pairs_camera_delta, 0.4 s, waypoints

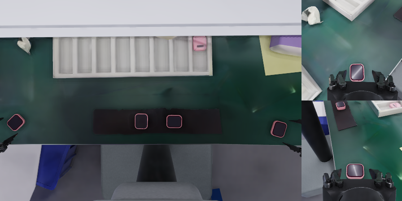R 430 99 915, -58 -19 79, 25 -97 -5, 72. L -449 84 924, 37 -36 86, 67 74 3, 67. Camera 967, -2 5 -100

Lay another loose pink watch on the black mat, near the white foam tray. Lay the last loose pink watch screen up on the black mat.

R: position x=+14 y=+1 z=+0 rotation rx=+0.0 ry=+0.0 rz=+0.7 grip=+1 | L: position x=-15 y=+2 z=+2 rotation rx=-0.1 ry=+0.2 rz=-1.2 grip=+1
